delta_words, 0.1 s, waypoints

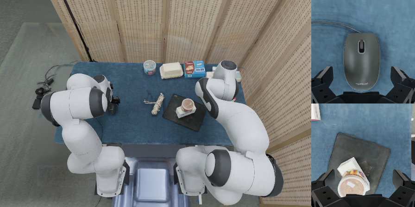R 329 950 521, 0 100 0, -13 0 -99, 85. L -309 1163 594, 0 100 0, 99 0 13, 85. Camera 1210, 1 88 47, 100 -1 0

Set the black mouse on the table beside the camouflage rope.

R right 0 tipaway 0 L left 1 down 16 away 1 cw 1
